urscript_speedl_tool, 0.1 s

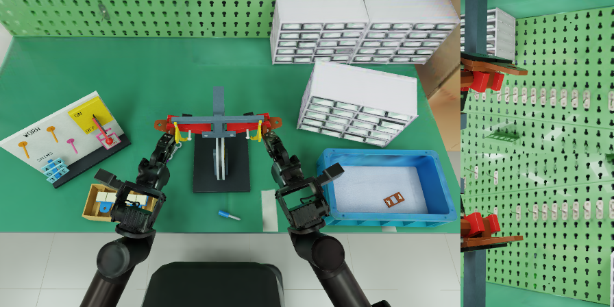R 104 686 368, -37 0 93, 0 100 0, 15. L -160 683 360, 31 0 95, 0 -100 0, 18. Camera 990, 0 90 43, 100 0 0

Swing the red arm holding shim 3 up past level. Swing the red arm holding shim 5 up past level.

speedl(in_tool([0.000, 0.000, 0.000, 0.00, 0.00, 0.00]), a=5) # right
rq_move(230) # right
speedl(in_tool([-0.023, 0.000, 0.006, 0.00, 0.00, 0.00]), a=5) # left
rq_move(188) # left
